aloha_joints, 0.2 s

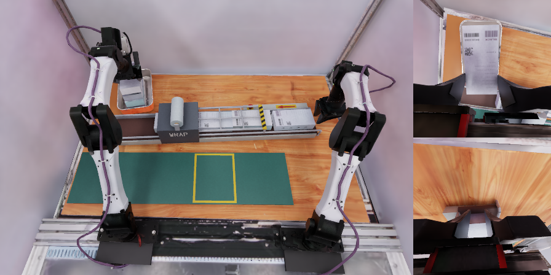R joints -14 143 135 -79 8 72, 469 -409 52, -1 -15 -99, -100 -7 2, 36. L joints 7 133 134 -53 -3 -4, 562 380 160, 59 13 -80, 21 -98 0, 79. Camera -111 20 855, 50 4 -86, 5 -100 -2
[0.118, 2.330, 2.344, -0.929, -0.052, -0.069, 0.92, -0.236, 2.498, 2.350, -1.382, 0.140, 1.255, 0.42]

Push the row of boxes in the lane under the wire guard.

[0.130, 2.303, 2.345, -0.918, -0.053, -0.054, 0.78, -0.235, 2.486, 2.321, -1.365, 0.142, 1.257, 0.42]
